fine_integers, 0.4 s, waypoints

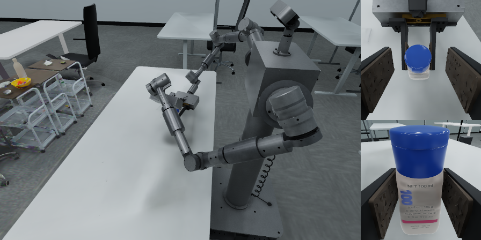R 394 -122 112, 34 92 -21, 94 -35 0, 37. L 400 -97 182, -24 -66 -71, -94 35 0, 50. Camera 247 849 833, 10 -78 -62, -99 -13 0
39405,-12217,11173,-16506,-11468,-13236,3652,40039,-9653,18233,13944,-20071,5758,4985

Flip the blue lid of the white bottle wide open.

39396,-12217,11157,-16513,-11464,-13228,0,39564,-12030,15869,13946,-19965,5752,4116
